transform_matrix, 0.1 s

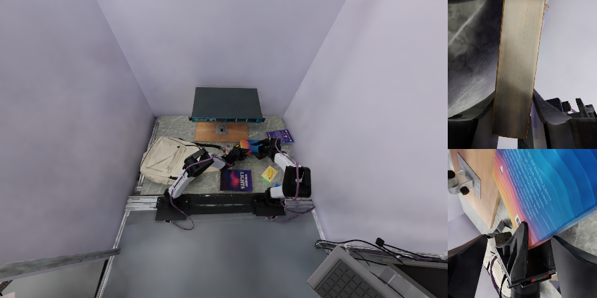R 343 -236 101, 66 31 -69, -63 -27 -72, 71. L 347 -196 57, 71 -61 -36, 44 -3 90, 28. Camera -180 12 975, 51 -3 -86, -2 -100 3
right matrix: 0.410 -0.634 0.655 0.343 -0.912 -0.269 0.310 -0.236 -0.021 -0.725 -0.689 0.101; gripper: 0.071
left matrix: 0.555 0.440 0.705 0.347 0.793 -0.025 -0.609 -0.196 -0.250 0.897 -0.363 0.057; gripper: 0.028

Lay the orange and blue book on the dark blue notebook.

right matrix: 0.409 -0.529 0.743 0.366 -0.911 -0.280 0.302 -0.237 0.048 -0.801 -0.597 0.127; gripper: 0.070
left matrix: 0.551 0.435 0.712 0.353 0.799 -0.028 -0.601 -0.193 -0.242 0.900 -0.363 0.055; gripper: 0.000
